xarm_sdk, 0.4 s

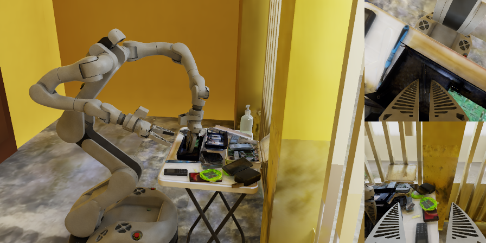R 338 -256 196, 93 1 -38, 1 -100 -1, 119. L 410 -5 29, -16 -7 -99, -45 89 0, 24. Camera 544 -1769 843, -9 93 -34, 100 10 0
right.set_servo_cartesian([337.6, -255.9, 196.3, -178.3, -67.8, -1.0])
right.set_gripper_position(841)
left.set_servo_cartesian([409.9, -4.8, 29.4, 179.8, -9.9, -153.2])
left.set_gripper_position(173)

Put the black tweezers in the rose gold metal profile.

left.set_servo_cartesian([410.8, -5.9, 22.7, 179.9, -9.8, -153.3])
left.set_gripper_position(170)
